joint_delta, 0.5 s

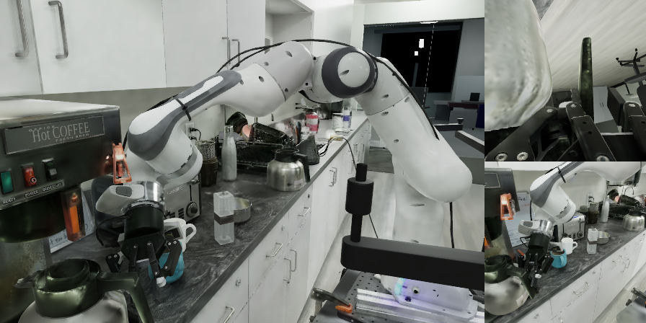R joints 30 35 17 -94 51 111 -110, 332 596 126, -63 54 -57, -73 -66 18, 33. Camera -83 899 492, 56 -79 -25, -82 -58 0

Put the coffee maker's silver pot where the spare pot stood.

R503511504515498509505467
